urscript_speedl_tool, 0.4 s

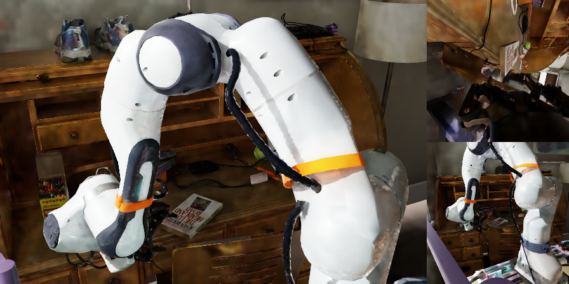R -114 668 868, 59 50 63, 33 -86 38, 85. Camera 715, 0 43 90, 100 0 0

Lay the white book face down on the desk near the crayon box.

speedl(in_tool([0.001, 0.003, 0.118, 0.00, 0.01, 0.01]), a=5)
rq_move(0)
